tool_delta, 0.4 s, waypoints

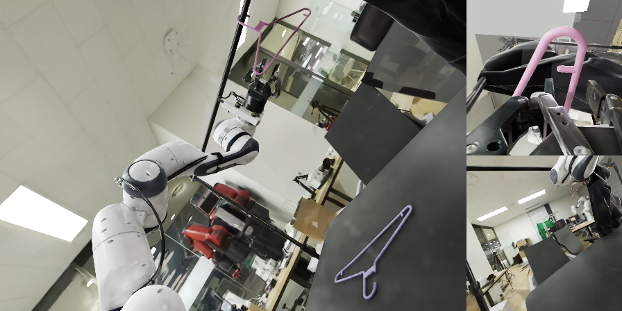R 537 -193 712, 52 0 -85, -2 100 -1, 40. Camera 365, 28 -17 94, 52 85 0

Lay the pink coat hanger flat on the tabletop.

R500500500500500500460
